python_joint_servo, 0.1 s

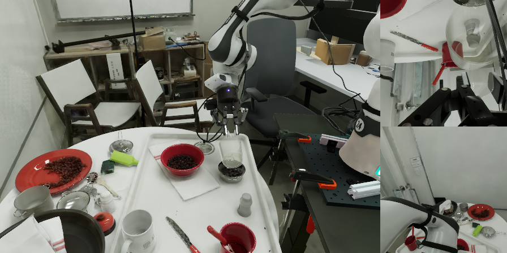R joints -74 44 34 -124 14 117 -144, 367 -118 194, -11 82 -56, -99 -11 4, 27. Camera 434 572 638, 9 -85 -52, -99 -10 0
arm.servo_j([-1.290, 0.762, 0.586, -2.165, 0.238, 2.046, -2.513])
arm.gripper.move(0.027)

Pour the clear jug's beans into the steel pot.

arm.servo_j([-1.275, 0.520, 0.617, -2.388, 0.281, 2.282, -2.380])
arm.gripper.move(0.000)
